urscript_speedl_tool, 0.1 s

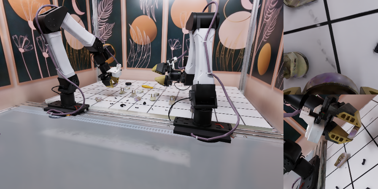R 73 145 879, -94 0 33, 24 70 68, 79. L -165 217 967, 41 90 15, -47 35 -81, 36. Camera 295, 0 28 96, 100 0 0

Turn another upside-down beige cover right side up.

speedl(in_tool([0.000, 0.000, 0.000, 0.00, 0.00, 0.00]), a=5) # right
rq_move(35) # right
speedl(in_tool([-0.134, -0.026, 0.023, -0.78, -0.57, 0.40]), a=5) # left
rq_move(255) # left
